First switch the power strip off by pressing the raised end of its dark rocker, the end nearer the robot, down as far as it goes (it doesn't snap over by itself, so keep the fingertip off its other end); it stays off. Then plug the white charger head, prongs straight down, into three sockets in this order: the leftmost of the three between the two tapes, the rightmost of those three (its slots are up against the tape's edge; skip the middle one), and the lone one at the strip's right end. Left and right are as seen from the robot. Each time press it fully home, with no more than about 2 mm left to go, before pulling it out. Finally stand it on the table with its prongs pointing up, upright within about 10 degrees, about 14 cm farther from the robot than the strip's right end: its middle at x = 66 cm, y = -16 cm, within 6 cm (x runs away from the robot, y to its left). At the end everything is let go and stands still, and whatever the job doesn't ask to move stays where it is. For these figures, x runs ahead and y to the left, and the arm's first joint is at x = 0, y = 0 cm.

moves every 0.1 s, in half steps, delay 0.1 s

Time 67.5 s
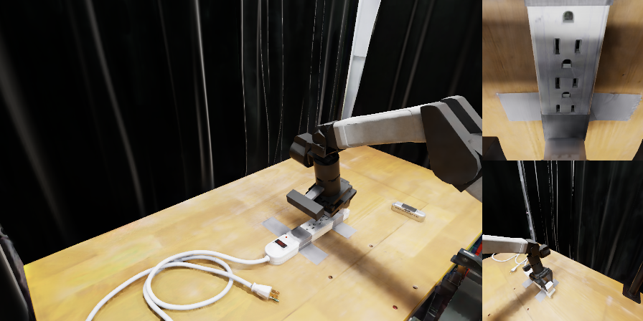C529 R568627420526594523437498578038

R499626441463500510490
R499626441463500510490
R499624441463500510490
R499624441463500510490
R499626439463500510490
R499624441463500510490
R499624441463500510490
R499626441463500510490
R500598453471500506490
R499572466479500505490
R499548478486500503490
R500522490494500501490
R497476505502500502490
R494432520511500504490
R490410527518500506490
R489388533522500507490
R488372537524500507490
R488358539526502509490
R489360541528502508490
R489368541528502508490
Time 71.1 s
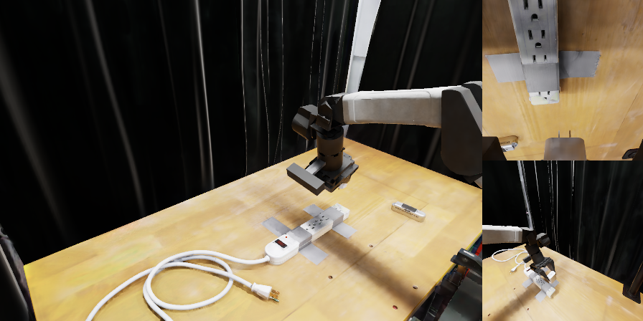C529 R567610425523592533438488577038

R500492502
R500492502
R500492502
R500492502
R498492502
R500492502
R500492502
R502494491497504515490
R506494480492508528490
R512494469487512542490
R512476469486516550490
R508466470489516554490
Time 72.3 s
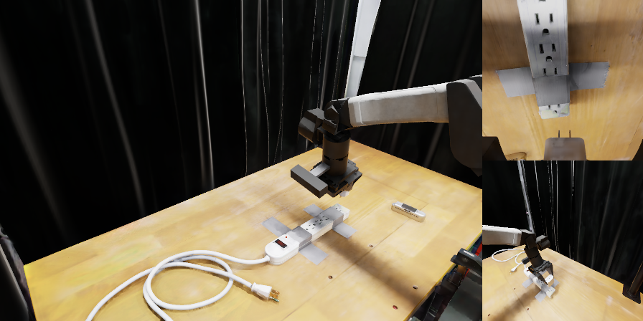C529 R569614421515595526443487581038

R501468467488516556490
R497476460485514554490
R497484458483514555490
R499486457483514555490
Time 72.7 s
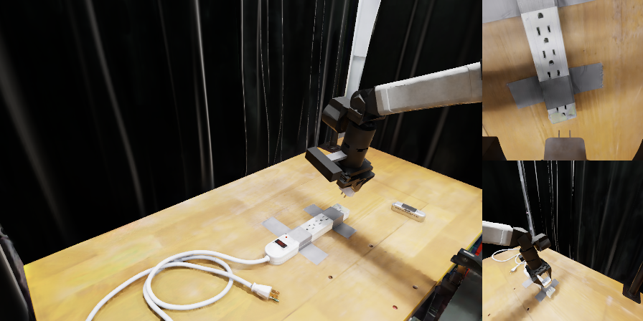C529 R572611417493598520455479587038

R497484460484514557490
R497482460484514557490
R495480460484514557490
R493482459484512557490
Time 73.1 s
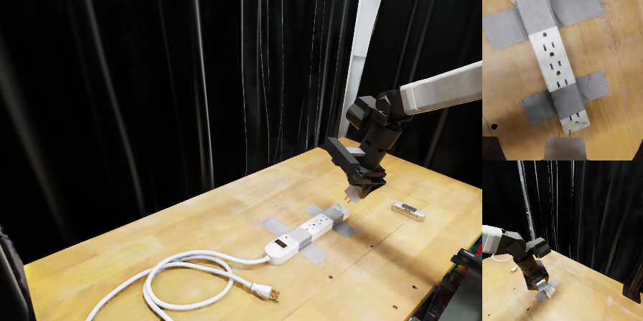C529 R574612412471595514470477592038

R493484459484512557490
R493488459483512555490
R493490460483512555490
R492492463484512557490
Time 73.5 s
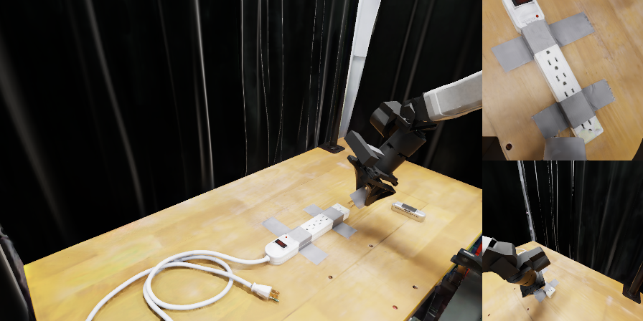C529 R576614408449585510484479596038

R493492460484512557490
R493494460484512557490
R491496461483512555490
R492500463481512555490
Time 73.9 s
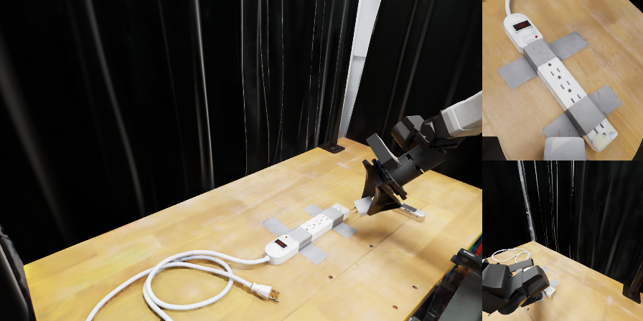C529 R577618404430571510498483599038

R492504463481512555490
R495514460479510556490
R498526451473510555490
R497548447470508550490
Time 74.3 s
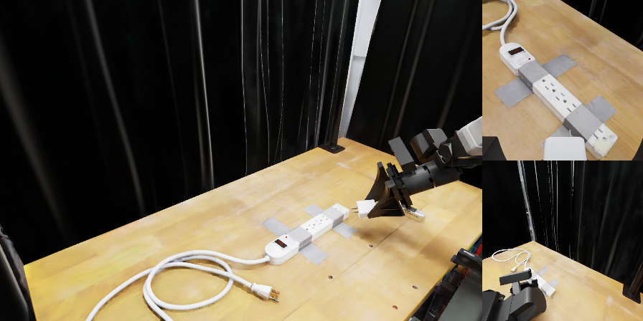C529 R578619404415550516510485598038

R496562446466506542490
R495564450470500529490
R495560458475498518490
R496548470486498511490
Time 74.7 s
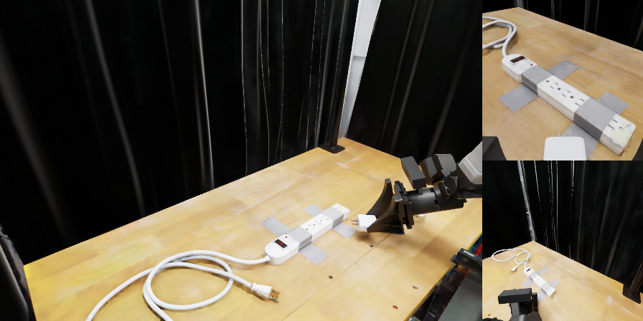C529 R578628400408536516516496599038

R497540478492498508490
R500528480491498506490
R500518480493498506490
R499504486497498505534
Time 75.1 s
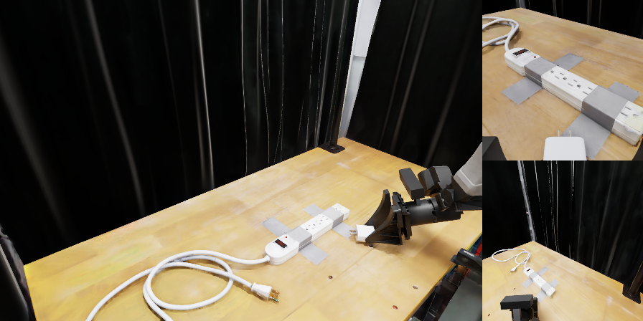C529 R578633399407534515516500599038

R499500488497498505534
R499498486497498505532
R501496487497498503511
R499494488495498487500
